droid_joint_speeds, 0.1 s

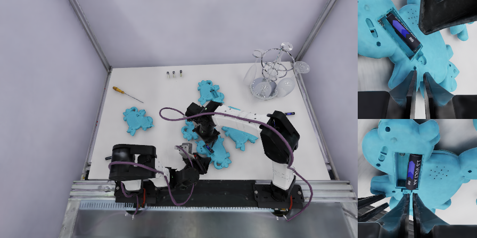R joints 53 112 86 -61 0 14, 194 -22 66, 0 4 -100, 64 -77 -3, 4. L joints -86 97 15 56 -50 -65, 136 -10 46, 81 -52 -29, -21 -71 67, 8. Camera -152 50 934, 48 8 -87, 4 -100 -6

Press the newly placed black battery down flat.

[0.02, 0.16, 0.03, -0.04, 0.01, 0.03, 0.96, 0.02, 0.01, -0.01, 0.05, 0.06, 0.05, 0.90]
